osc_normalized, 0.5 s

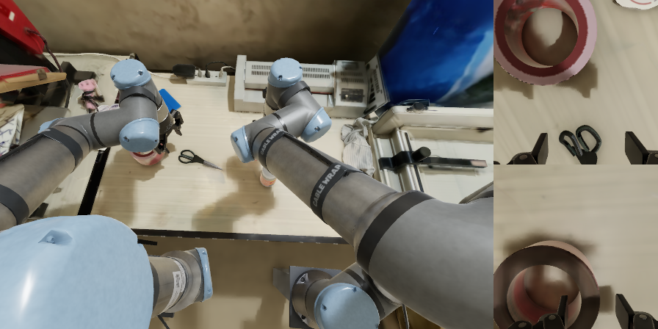R 493 -90 73, 0 0 -100, 0 -100 0, 48. L 442 247 89, 0 0 -100, 92 -39 0, 74. Camera 101 -28 766, 38 2 -92, 7 -100 1

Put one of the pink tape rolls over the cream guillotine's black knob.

[-0.001, 0.000, -0.064, 0.000, 0.000, 0.000, -0.10, 0.000, 0.000, 0.000, 0.000, 0.000, 0.000, -0.70]
